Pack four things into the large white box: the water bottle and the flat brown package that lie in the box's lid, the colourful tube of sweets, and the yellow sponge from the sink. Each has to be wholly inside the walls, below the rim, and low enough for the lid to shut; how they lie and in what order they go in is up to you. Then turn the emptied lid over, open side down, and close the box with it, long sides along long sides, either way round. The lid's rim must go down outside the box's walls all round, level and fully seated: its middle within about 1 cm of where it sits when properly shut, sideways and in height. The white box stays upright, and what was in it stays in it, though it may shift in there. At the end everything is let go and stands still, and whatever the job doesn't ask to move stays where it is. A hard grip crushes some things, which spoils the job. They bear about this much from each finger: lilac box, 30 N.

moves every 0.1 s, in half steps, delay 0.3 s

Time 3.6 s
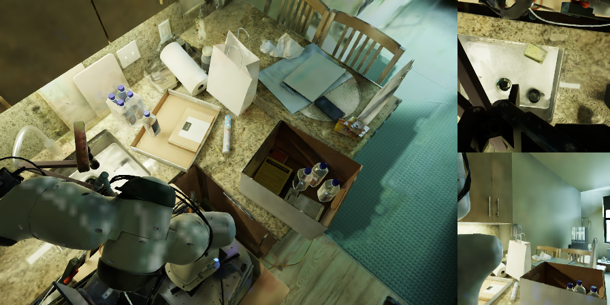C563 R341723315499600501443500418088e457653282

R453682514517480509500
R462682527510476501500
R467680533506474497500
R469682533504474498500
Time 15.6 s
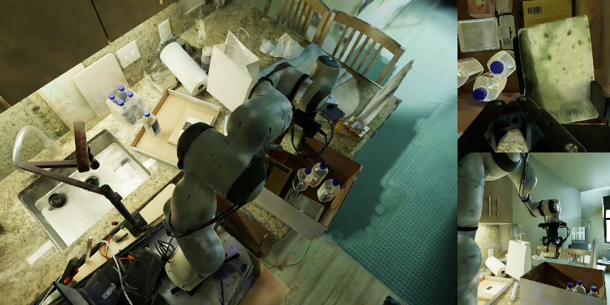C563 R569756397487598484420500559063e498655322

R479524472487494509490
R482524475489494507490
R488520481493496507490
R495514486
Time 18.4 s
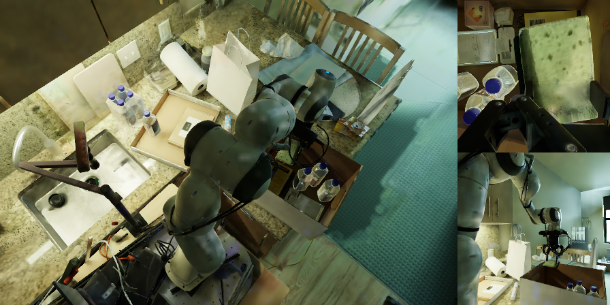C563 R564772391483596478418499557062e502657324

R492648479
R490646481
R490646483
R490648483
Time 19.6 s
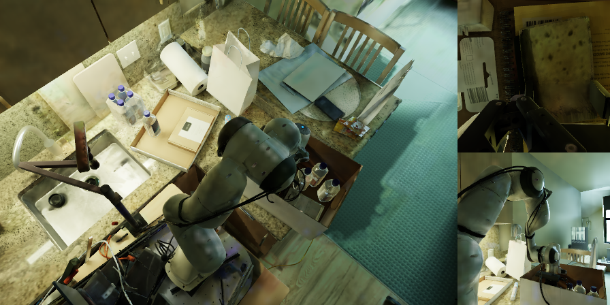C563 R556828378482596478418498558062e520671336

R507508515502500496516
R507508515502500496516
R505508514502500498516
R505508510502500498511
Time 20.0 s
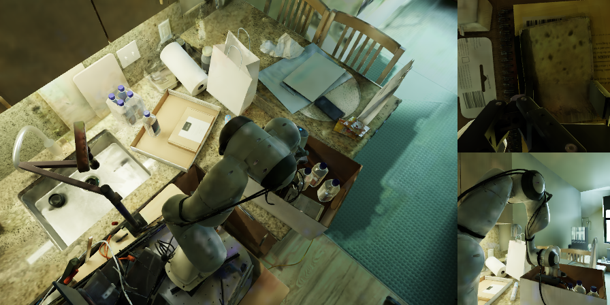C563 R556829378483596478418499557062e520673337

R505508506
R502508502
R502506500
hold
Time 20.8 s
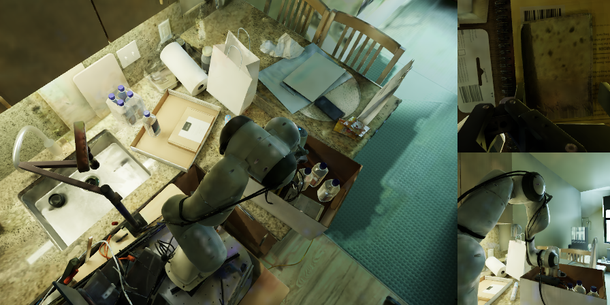C563 R557831380484597479418499557078e521674338

hold
hold
hold
hold
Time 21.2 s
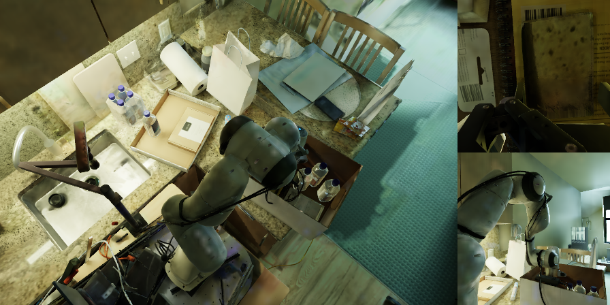C563 R557830380485597479418500557078e520673338

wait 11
R504468504
R509438511
R516388523
R517344529
R517314537
R515300539499500506500
R509298539501500508500
R508302542501498508500
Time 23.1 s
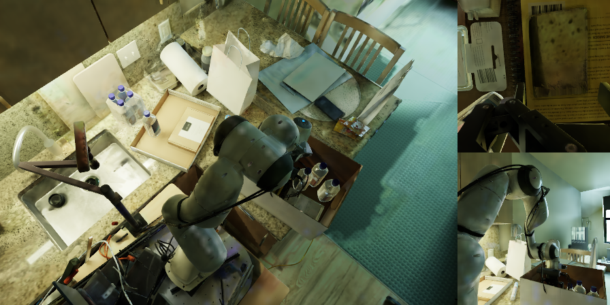C563 R562814384487597479418502558078e515667334

R474320550505494508500
R443334563507488507500
R388384572513478507500
R348424575517470507500
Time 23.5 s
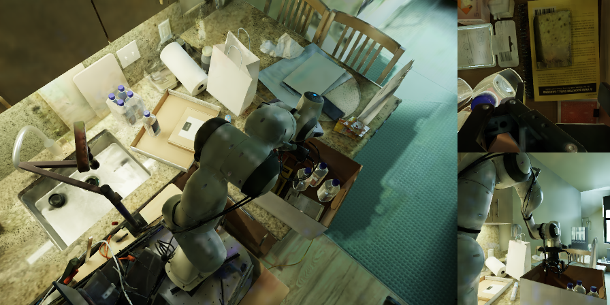C563 R566784390489597478419503558078e504659327

R317464572519466506500
R305488563520466504500
R306498559522466500500
R310500556524466500500
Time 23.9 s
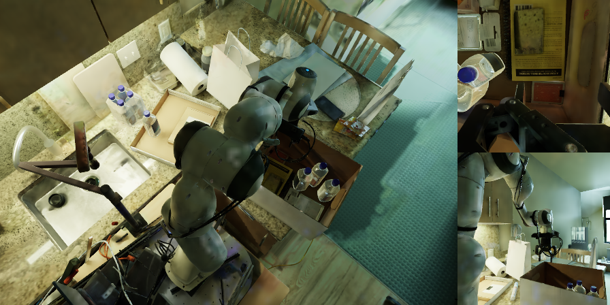C563 R550769402490598484413500549078e493654322

R312498554524466498505
R316496556524466498505
R316496558524466498505
R318496560524466500500
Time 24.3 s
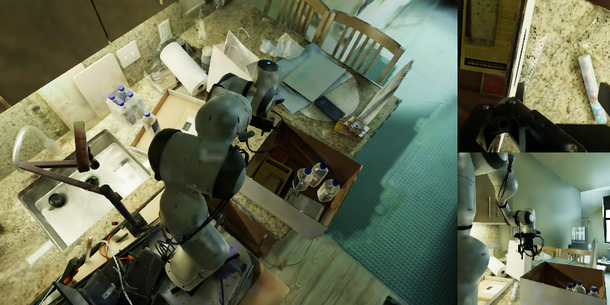C563 R521769413493599492406497534079e483652319

R318496560524468500500
R319496562524470500500
R319496564524470500500
R317496566522470500500
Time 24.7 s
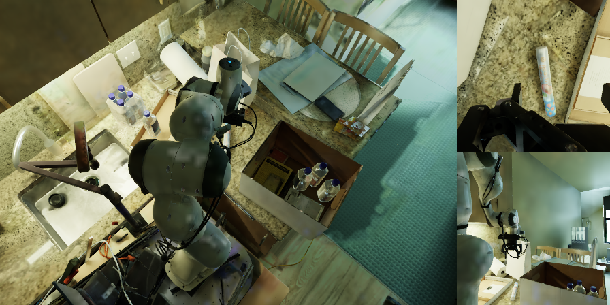C563 R494769423496600502401496516084e475651316

R317498568522470500500
R319502572520470498500
R324512573520470498500
R324518577518470500500
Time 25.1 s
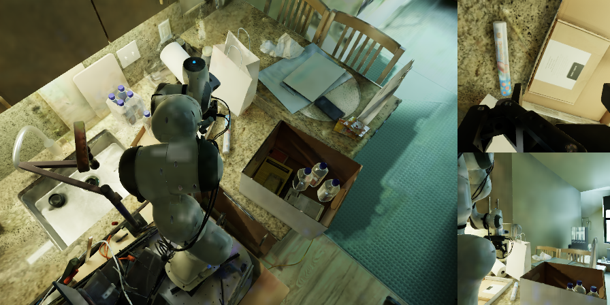C563 R467768432498599514400498500084e472651317

R332534575512478505505
R338544572507486507505
R349558567501494508500
R357568565499498508500e501560630
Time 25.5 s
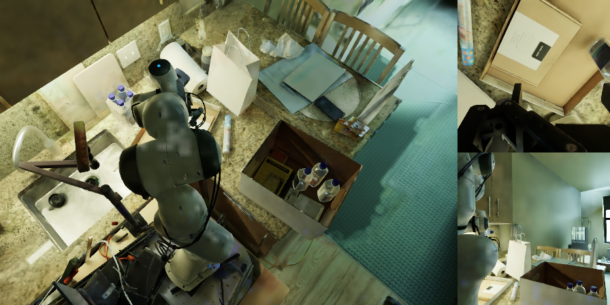C563 R442769440499597524401503485085e472653324

R365574562497500508500e487568626
R369578559497500506500
R386570554
R404562548
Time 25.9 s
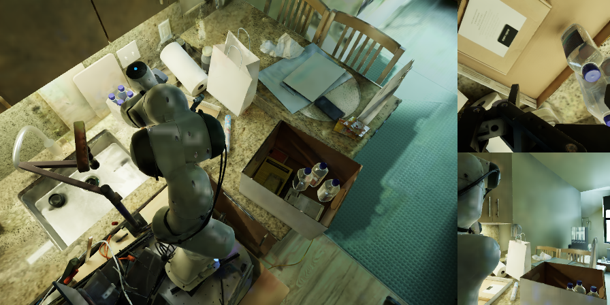C563 R422776446497597526402502482089e473659338

R439544539
R469528531
R490514523
R499506516
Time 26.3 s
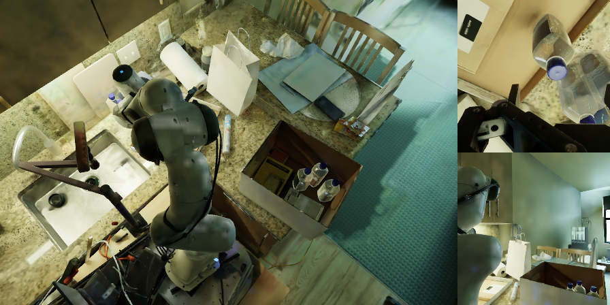C563 R406785451494596526402499481089e470665349

R501504512
R499506506
R496506502
R496506500
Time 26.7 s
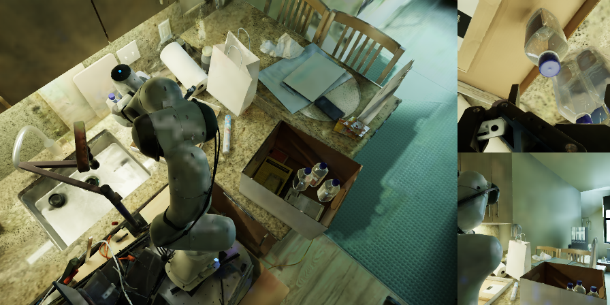C563 R405786453494597526402499482089e469668352

hold
hold
hold
hold
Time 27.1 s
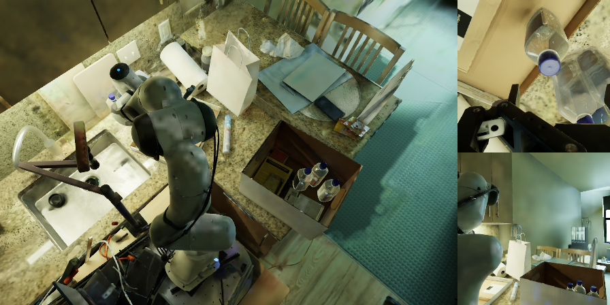C563 R405787454495597525402500482089e468669353

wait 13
R508530497500500500489
R514560497500500500489
R512586503500500500481
R501602512500498502490
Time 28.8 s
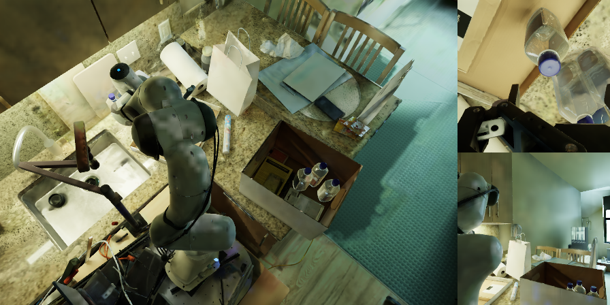C563 R405787454495597524402500482086e468670354

R491582513500498504483
R485552513503498506493
R483524515503500506493
R485508515
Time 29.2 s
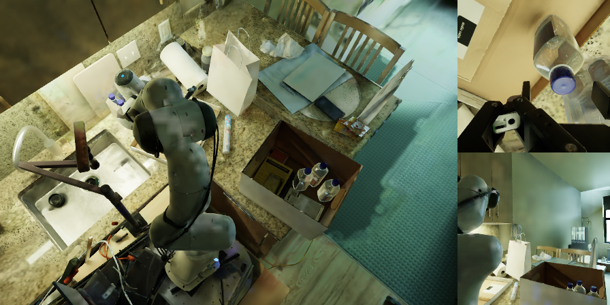C563 R408798453498597523402502482067e468672357

R485504513
R487506511
R489508509
R493510507
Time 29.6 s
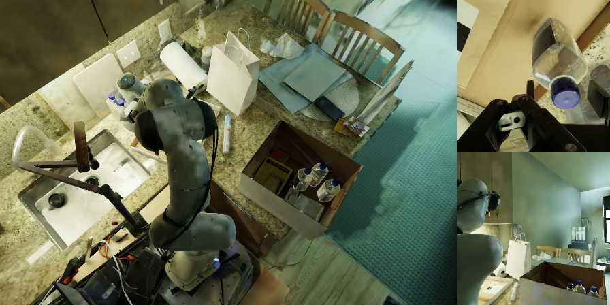C563 R408800454497597524402501483060e467675359

R496508504
R500504502
R500500502500500500493
R502496500500500500493
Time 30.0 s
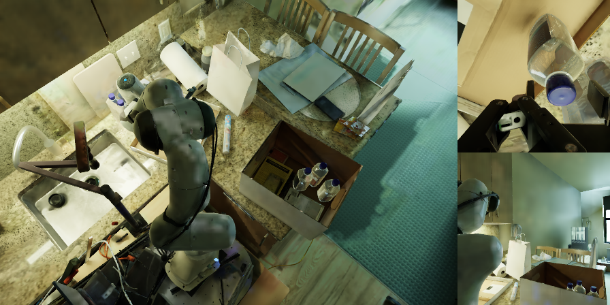C563 R406801455495597524402500482060e467675360

R502496500500500500460
R502498498500500498460
R502498498500498498460
R502498496500500498460
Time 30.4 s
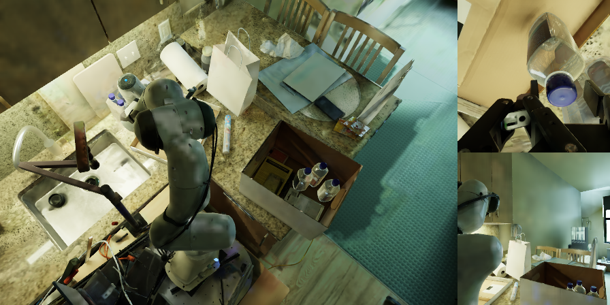C563 R406802455495597525402499483050e467676360

R502498496500500500469
R502498496500500500470
R502498496500500500470
R502498496500500500470
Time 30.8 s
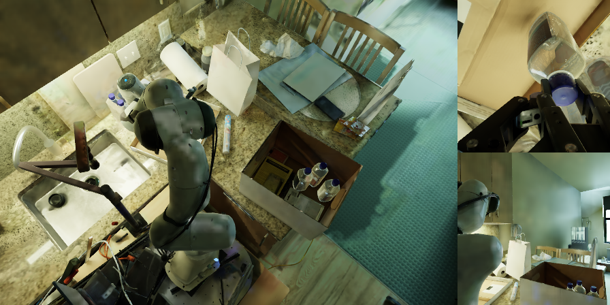C563 R406802455495597525402499482030e467676360

R502498496
R502498496
R502498496
R502498496
R502498496
R502498496
R502498496
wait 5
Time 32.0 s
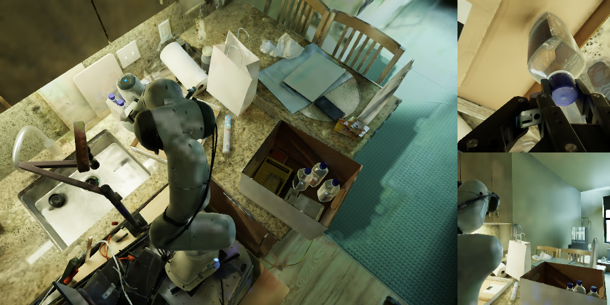C563 R406801455495597525402500482030e467676360

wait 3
R506466499
R514430495
R538390479
R565364460
R605362435495498494490
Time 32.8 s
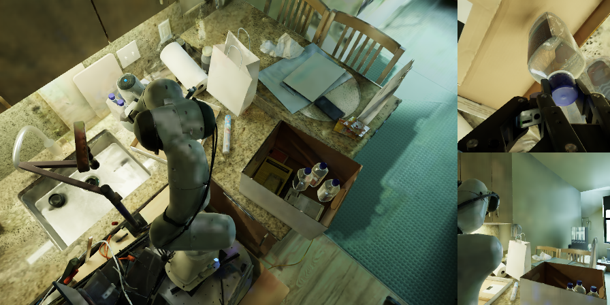C563 R406799455494596526402499483030e468673357

R635368414495496492490
R652378401495496492490
R657386394495496492490
R657386392497496492490
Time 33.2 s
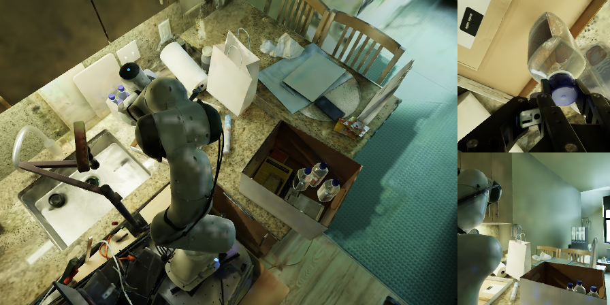C563 R416779452493596527401497484030e472663344

R651384391497496492490
R645380393499496494490
R642378395499494494490
R638376400500494496490
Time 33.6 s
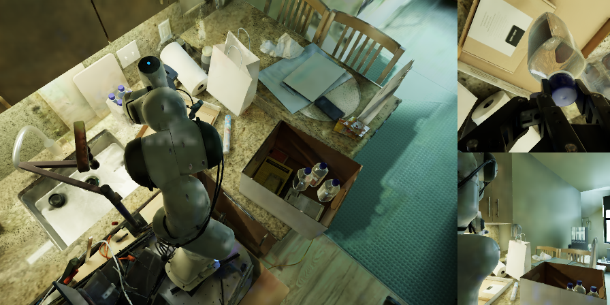C563 R440763440494597525401498484030e470653320

R632378402500494500490
R626388403500492502490
R622398405498492504490
R622414405498496504490
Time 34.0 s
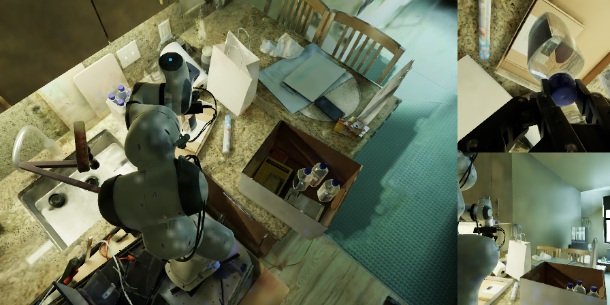C563 R465746427498597525401501486030e464650297

R625426409498502504490
R631444410498510504490
R639458410498518502490
R645472409498522500490
